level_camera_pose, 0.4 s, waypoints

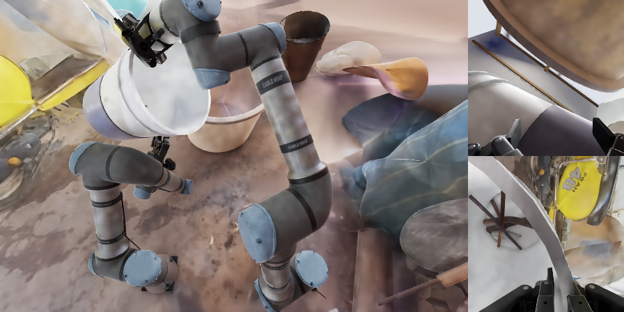R -292 316 583, -75 52 41, -50 -85 15, 9. L -316 684 607, 38 -59 71, -58 44 68, 88. Camera 1058, -2 83 56, 100 2 0
R427579396425552541450415515009 L421671402538441571442544568088

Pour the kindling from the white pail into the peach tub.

R428578399423549540452413514000 L416669407539441571437540567088
